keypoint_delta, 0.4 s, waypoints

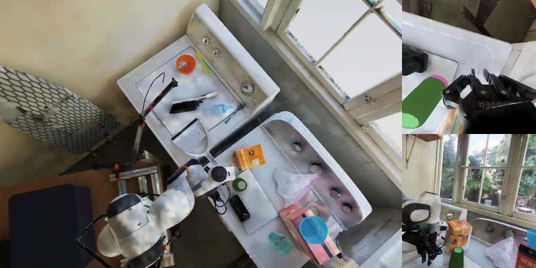R 80 1318 26, 0 100 -1, -77 0 63, 29. Camera 1345, 1 98 20, 100 -1 0

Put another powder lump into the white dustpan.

R506504507494499503501499497
